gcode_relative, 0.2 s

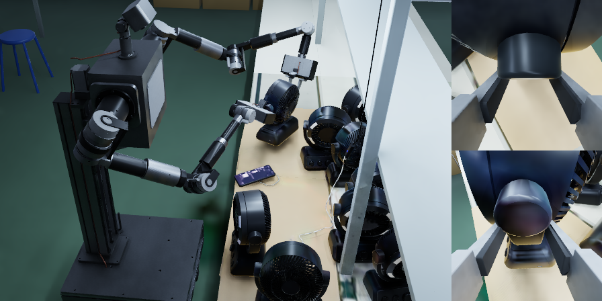R 487 309 208, 42 78 -46, 86 -51 -8, 36. L 596 497 212, -19 -43 -88, -86 51 -6, 36. Camera 501 -1561 1284, -8 82 -56, 99 10 0

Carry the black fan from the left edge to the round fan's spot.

T1 G91 G1 X0.9 Y0.6 Z11.3 A0.0 B0.0 C0.0 S0.0
T2 G91 G1 X-0.4 Y-0.7 Z11.9 A0.0 B0.0 C0.0 S0.0
